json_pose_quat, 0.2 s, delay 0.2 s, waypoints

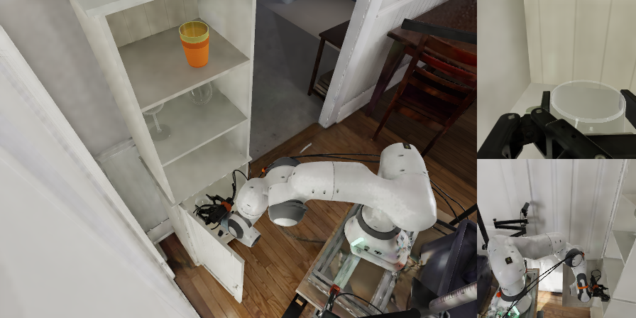R 661 186 101, 99 -2 -16, -3 -100 0, 72. Camera 99 598 1385, 37 -46 -81, -78 -63 0
{"arm": {"position": [0.661, 0.186, 0.101], "rotation": [0.007, 0.762, -0.011, 0.648], "gripper": 0.072}}

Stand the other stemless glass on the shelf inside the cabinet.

{"arm": {"position": [0.660, 0.185, 0.100], "rotation": [0.008, 0.762, -0.013, 0.647], "gripper": 0.088}}
